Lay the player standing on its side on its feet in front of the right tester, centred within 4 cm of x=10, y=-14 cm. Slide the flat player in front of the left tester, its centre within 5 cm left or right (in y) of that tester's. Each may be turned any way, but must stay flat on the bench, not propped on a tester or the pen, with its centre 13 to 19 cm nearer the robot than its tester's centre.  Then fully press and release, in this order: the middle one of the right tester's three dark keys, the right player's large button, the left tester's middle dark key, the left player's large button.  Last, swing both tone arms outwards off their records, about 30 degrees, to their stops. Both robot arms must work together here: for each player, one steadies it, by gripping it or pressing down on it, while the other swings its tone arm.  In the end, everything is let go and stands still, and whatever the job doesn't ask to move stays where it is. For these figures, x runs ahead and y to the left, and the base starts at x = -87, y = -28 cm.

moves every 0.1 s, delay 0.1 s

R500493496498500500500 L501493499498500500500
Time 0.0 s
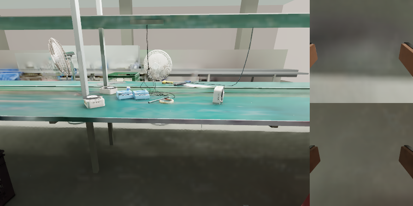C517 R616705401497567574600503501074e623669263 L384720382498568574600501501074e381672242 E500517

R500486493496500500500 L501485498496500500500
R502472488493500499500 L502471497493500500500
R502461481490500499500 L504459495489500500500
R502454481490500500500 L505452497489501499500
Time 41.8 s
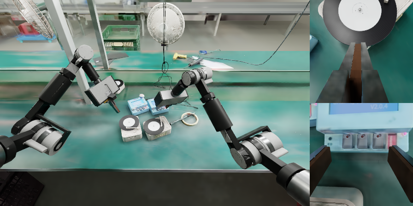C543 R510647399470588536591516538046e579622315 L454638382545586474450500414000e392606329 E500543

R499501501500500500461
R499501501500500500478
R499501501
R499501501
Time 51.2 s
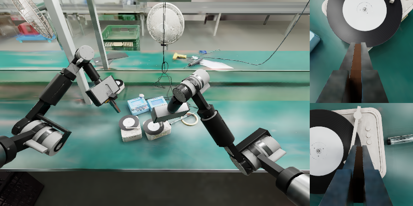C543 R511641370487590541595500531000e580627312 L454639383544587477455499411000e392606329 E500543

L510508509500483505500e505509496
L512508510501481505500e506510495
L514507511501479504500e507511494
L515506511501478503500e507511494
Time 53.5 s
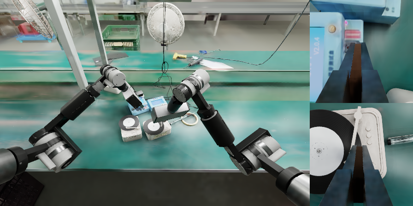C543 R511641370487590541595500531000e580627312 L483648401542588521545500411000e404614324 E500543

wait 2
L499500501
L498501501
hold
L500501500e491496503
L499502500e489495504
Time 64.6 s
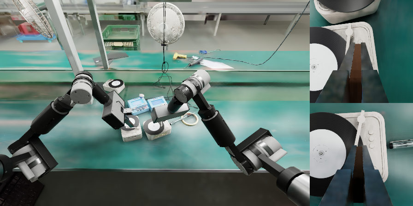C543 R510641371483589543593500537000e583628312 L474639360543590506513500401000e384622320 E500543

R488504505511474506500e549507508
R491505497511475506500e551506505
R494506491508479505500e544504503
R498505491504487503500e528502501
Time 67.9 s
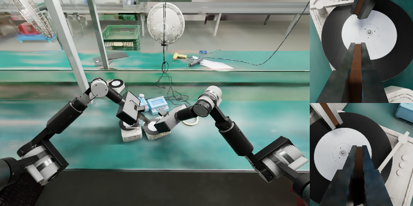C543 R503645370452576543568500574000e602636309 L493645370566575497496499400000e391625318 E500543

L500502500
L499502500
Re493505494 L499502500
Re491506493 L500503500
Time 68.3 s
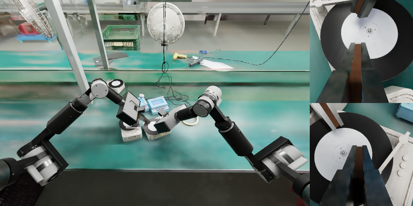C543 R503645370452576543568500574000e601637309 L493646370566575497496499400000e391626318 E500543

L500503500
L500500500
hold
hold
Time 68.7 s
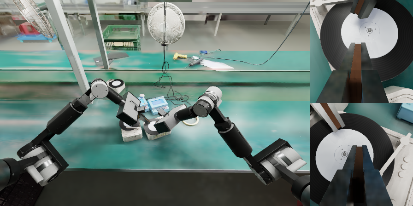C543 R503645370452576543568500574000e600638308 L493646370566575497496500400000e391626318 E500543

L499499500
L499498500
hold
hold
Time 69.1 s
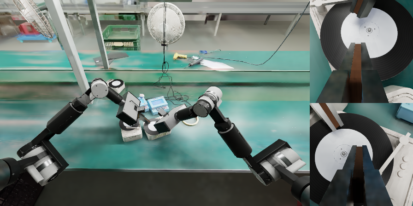C543 R503645370452576543568500574000e599638307 L493646370566575497496499400000e391625318 E500543

hold
hold
L500500500
hold
hold
hold
hold
L500501500
L500502500
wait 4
R501500500
R503500500
R505500501
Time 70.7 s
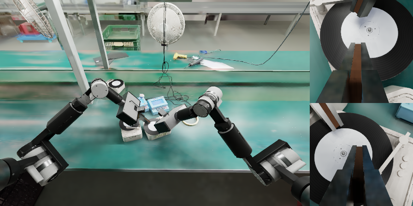C543 R503646370452576543568500574000e600638307 L493646370566575497496499400000e391626318 E500543

R507500501
R507500501
R507500501e500504495
R507499501e499504495
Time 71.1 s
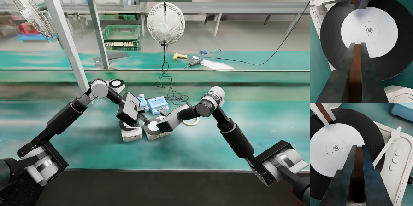C543 R506646370452576543568500574000e601639307 L493646370566575497496499400000e391626318 E500543

R506499501
R506500503
R506500503
R505500503
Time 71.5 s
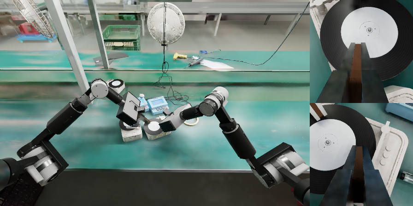C543 R509645371452576543568500574000e602640306 L493646370566575497496499400000e391626318 E500543

R505500503
R504500502
R503500502
R502500501e497502497
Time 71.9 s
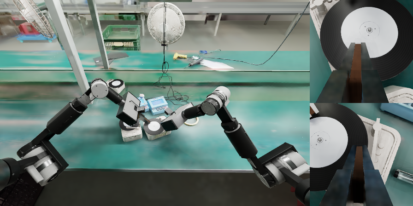C543 R510646372452576543568500574000e603640306 L493646370566575497496499400000e391626318 E500543

R502500501e496503496
hold
hold
R497494499 L499499500
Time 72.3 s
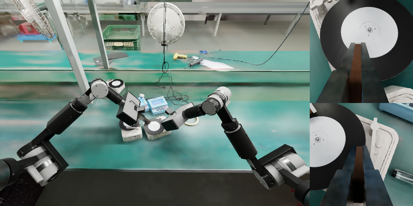C543 R511646372452576543567500574000e603640305 L493646370566575497496499400000e391626318 E500543

R495489499 L498497500
R496492500 L499498500
R488491502501496501500 L495492499
R479486504502493503500 L490486499500498500500
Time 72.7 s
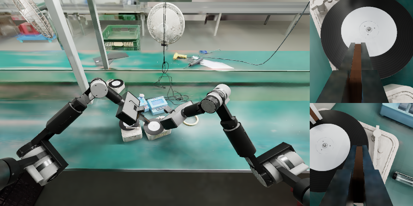C543 R509642372452576543567500575000e601639307 L492645370566575497496499400000e390625318 E500543

R481491504501493503500 L491490500500496500500
R486499503501494502500e491501497 L492495500500496500500
R487501504502494503500e491503495 L492497499500497500500
R486501503501494503500 L493498499500497500500
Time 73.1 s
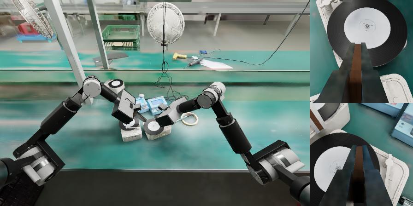C543 R501640374444573539558501581000e597637308 L488641370566575500501499400000e387626318 E500543

R487501503501495502500 L493498500500496500500
R493500501501497501500 L495498500
R493500501500496501500 L495500499500497500500
R488500503501494502500 L493500499500495500500
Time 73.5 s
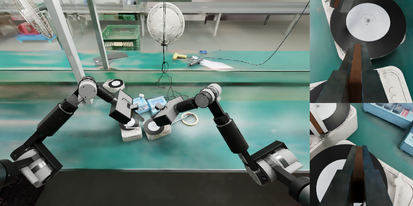C543 R496640375439571536552501585000e595637307 L485641370565576503506499400000e385627316 E500543

R487501504501494503500e493501497 L492501499500495501500
R487501503501494503500e492501497 L492501499500495501500
R487501502501495503500 L492500499500495500500
R493501502501497501500 L495500499
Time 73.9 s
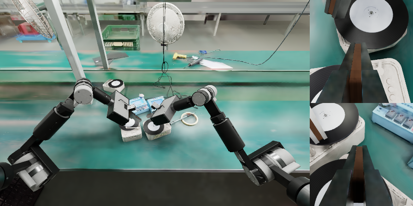C543 R491640376434568532545502589000e593637307 L482641369564576508513500401000e383629314 E500543

R493500502501497501500 L495500500500498500500
R488500503501495502500 L492500500500496500500
R487501503501494502500 L492501499500495500500
R487500503501494503500 L492501499500495500500
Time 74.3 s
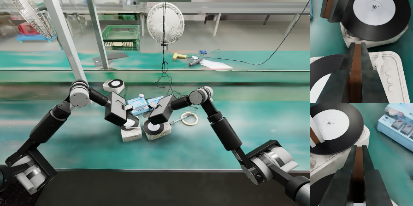C543 R486641378430565528538501592000e591636307 L479641369564576512519500402000e381631312 E500543

R488500502501495503500 L493501499500496500500
R493500501501497501500 L495500499500497500500
R494501502501497501500 L495501499
R492501502501496501500 L495502500500498501500
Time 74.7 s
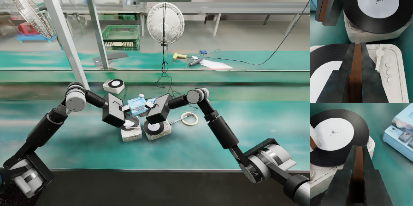C543 R482641378426563525532501595000e590635308 L477641369563576516524500403000e379633311 E500543

R492501502500497501500 L495501500
R492500502500497502500 L496501499500498500500
R493500501 L496501499
R494501502501498501500 L497501499
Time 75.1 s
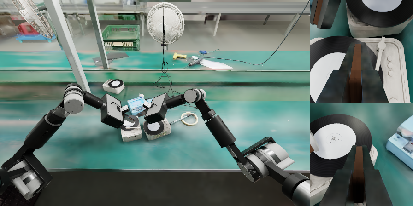C543 R479642379424561521527501596000e588634309 L474642369562577518527500404000e378634310 E500543

R495501502 L497501500500499500500
R496500501500498500500 L497501500
R495500500 L498501500500499500500
R496500501500499501500 L498500500
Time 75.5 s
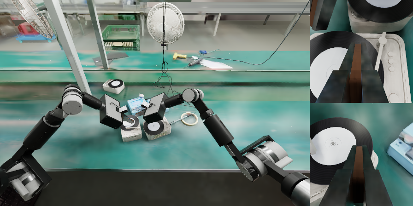C543 R476642380422560519524500597000e586633309 L473642368562577518528500404000e377635309 E500543

R497500501501498501500 L498500500
R497500501 L498501500500499500500
R497501501 L498501499
R498501500
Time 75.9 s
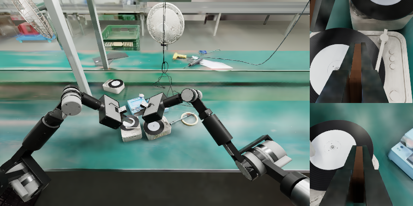C543 R475642380422559518522500597000e585632310 L472643368561577519529500404000e376635308 E500543

R498501500 L499501500
R498501501
R498500501 L499500500
R498500500 L499500500
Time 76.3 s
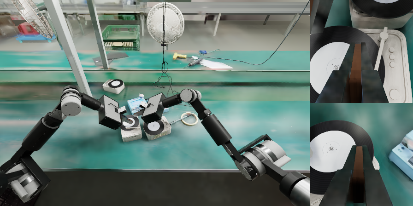C543 R474643381422559518522500597000e584632309 L472643368561577519530500404000e376635308 E500543

R498501500 L499501500
R498501500500499501500 L499501500e494498501
R498501500 L499500500e494498501
R498501501 L498500500
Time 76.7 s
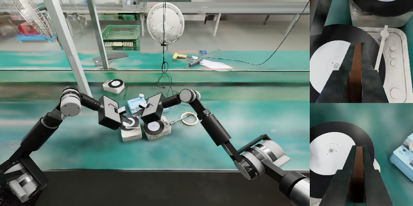C543 R473643381421559518522500598000e584631309 L471643368561577519529500404000e375635308 E500543

R498501501 L499501499
R498500500 L499501500
hold
hold
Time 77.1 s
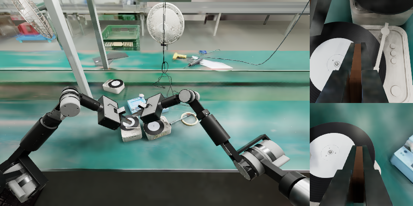C543 R472644381421559517522500598000e583631309 L471644368561577519530500404000e374635308 E500543

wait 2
R500501501 L500500500
L500501500
R500501500 L499502500
R499501500 L499503500
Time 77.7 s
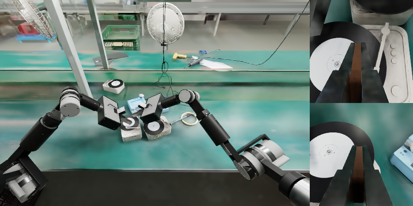C543 R472644381421559517522500598000e583631309 L471644368561577519529500404000e374635308 E500543

R499502500 L500503500500499500500
R500502500 L500502499
R500502500 L500502499
L500502500
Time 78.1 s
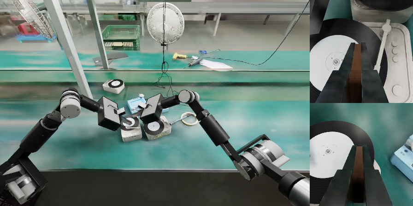C543 R472645381421559518522500598000e583631309 L470645368561577520530500405000e374636307 E500543

R500502500
R500502500
R500502500
R500502500
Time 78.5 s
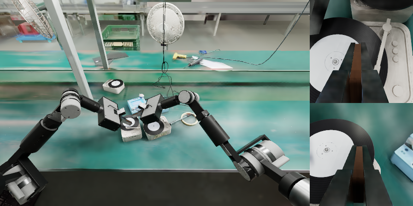C543 R472645381421559518522500598000e583632309 L470645368561577520530500405000e374636307 E500543

R500502499
R500502499
R500500500
hold
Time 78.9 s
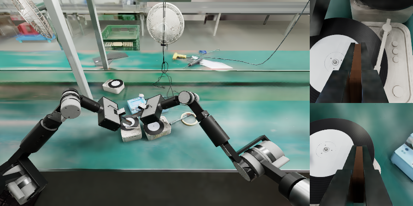C543 R472646381421558518522500598000e583632309 L470645368561577520530500405000e374636307 E500543

hold
hold
hold
hold
R500501500
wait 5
L500500498
L500500496
L500500495
L500500494
L500500493
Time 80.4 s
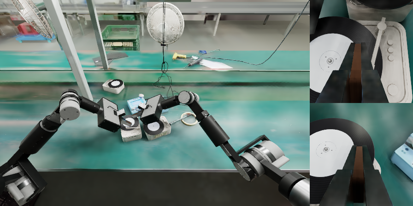C543 R472646381421558518522500598000e583632309 L470645366561577520530500405000e373637306 E500543

L499500493
L498500494
L498500494
L499500494
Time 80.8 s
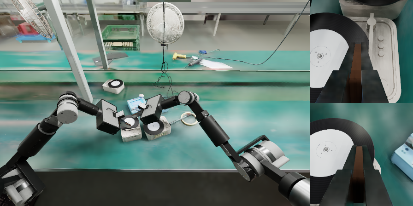C543 R472646381421558518522500598000e583632309 L470645364561577520530500405000e373638305 E500543

L501500494
L502500494
L502500495
L502500496
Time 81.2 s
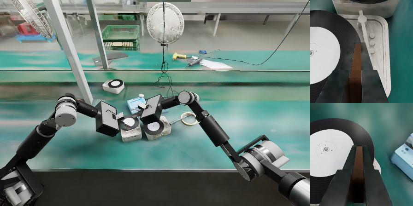C543 R472646381421558518522500598000e583632309 L470646361561577520530500405000e372639304 E500543

L502500496e496498501
L501499497e496497502
hold
hold
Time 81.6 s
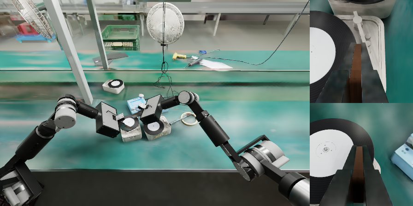C543 R472646381421558517522500598000e583632309 L471646360561577520530501405000e372639304 E500543

hold
R501499500 L500497501
R501496500 L499493502
R508486499 L494484504
R514476499 L491476506
